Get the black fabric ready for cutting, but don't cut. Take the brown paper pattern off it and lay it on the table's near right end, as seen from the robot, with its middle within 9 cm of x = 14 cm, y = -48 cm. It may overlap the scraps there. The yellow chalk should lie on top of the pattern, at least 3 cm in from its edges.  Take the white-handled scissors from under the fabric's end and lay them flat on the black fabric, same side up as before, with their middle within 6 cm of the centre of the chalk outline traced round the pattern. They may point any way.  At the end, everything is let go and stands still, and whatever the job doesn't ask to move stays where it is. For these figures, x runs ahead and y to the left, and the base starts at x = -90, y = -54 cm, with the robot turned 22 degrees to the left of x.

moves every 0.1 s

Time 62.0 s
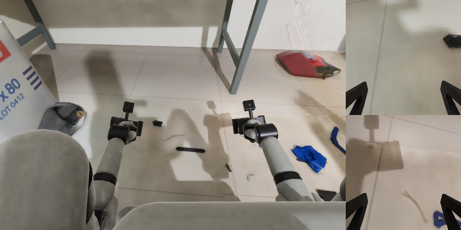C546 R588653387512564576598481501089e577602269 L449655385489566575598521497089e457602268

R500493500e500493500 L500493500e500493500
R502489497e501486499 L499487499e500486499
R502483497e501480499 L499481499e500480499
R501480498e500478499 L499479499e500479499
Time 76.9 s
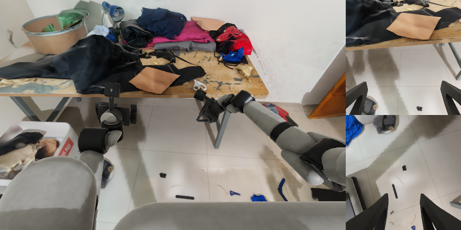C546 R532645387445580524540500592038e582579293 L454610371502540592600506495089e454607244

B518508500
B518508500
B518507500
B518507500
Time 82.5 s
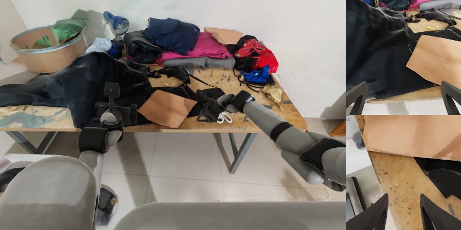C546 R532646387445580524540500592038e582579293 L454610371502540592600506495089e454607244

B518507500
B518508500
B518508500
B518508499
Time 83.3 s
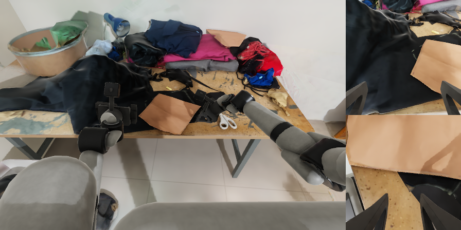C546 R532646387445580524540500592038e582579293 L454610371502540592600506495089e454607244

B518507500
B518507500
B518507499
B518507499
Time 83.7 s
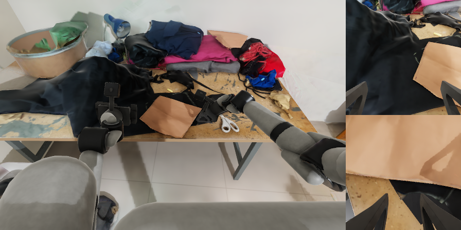C546 R532646387445580524540500592038e582579293 L454610371502540592600506495089e454607244

B517508500
B517508500
B517508499
B518507499
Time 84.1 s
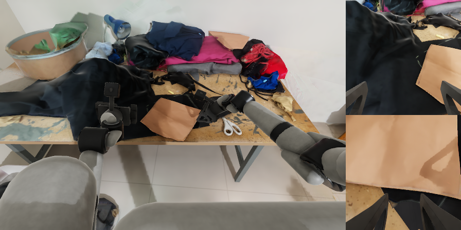C546 R532646387445580524540500592038e582579293 L454610371502540592600506495089e454607244

B518507500
B518507500
B518507500
B518507500
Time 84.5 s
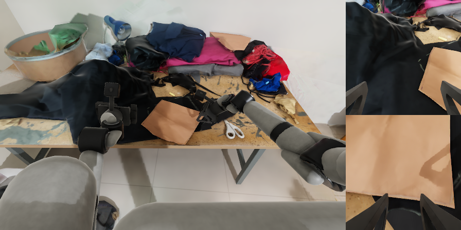C546 R532646387445580524540500592038e582579293 L454610371502540592600506495089e454607244

B518507499
B518507499
B518507499
B518507500
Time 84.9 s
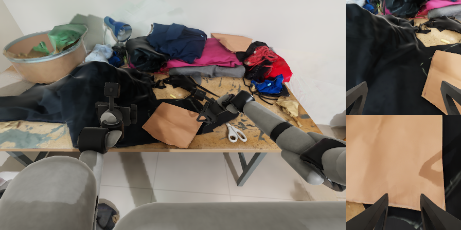C546 R532646387445580524540500592038e582579293 L454610371502540592600506495089e454607244

B518507500
B518508500
B518508500
B518508500
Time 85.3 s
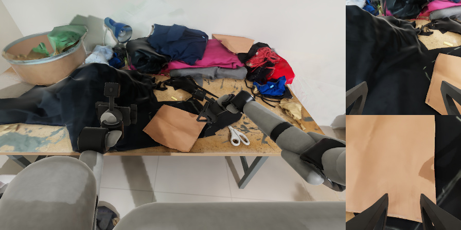C546 R532646387445580524540500592038e582579293 L454610371502540592600506495089e454607244

B518507499
B518507499
B517507499
B517507500
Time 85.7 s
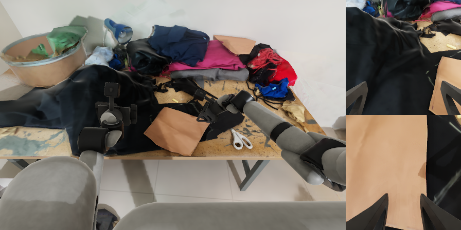C546 R532646387445580524540500592038e582579293 L454610371502540592600506495089e454607244

B518507500
B518507499
B518507500
B518508500
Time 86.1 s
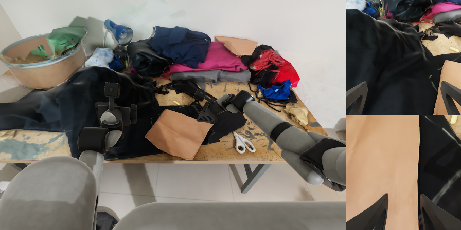C546 R532646387445580524540500592038e582579293 L454610371502540592600506495089e454607244

B518508499
B518507499
B518507500
B518507500
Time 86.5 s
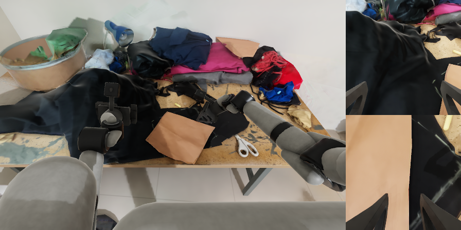C546 R532646387445580524540500592038e582579293 L454610371502540592600506495089e454607244

B518507500
B518507500
B518507500
B518508499
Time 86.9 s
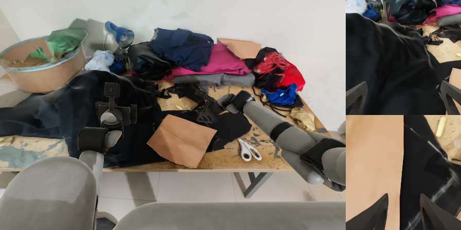C546 R532646387445580524540500592038e582579293 L454610371502540592600506495089e454607244

B518508499
B518508500
B518507500
B513505500
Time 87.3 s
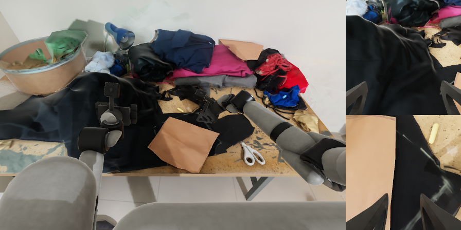C546 R532646387445580524540500592038e582579293 L454610371502540592600506495089e454607244

B508503500
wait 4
R499502498
R498504496
R497505495
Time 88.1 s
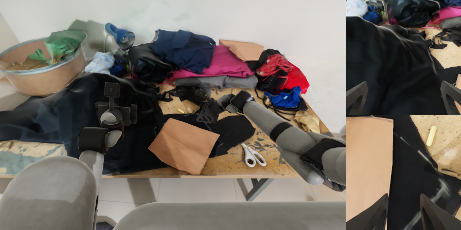C546 R531646387445580524540500592038e582579293 L454610371502540592600506495089e454607244

R498504496
R498506496
R498506495501501499500
R498507495
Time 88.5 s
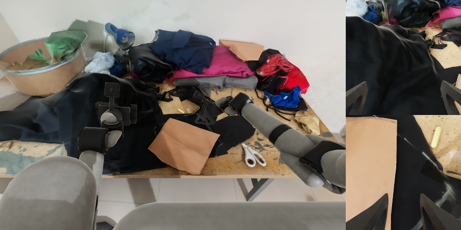C546 R529647386444579524539499592038e582580292 L454610371502540592600506495089e454607244

R498506495
R500506496500502499500
R500507495
R499507495
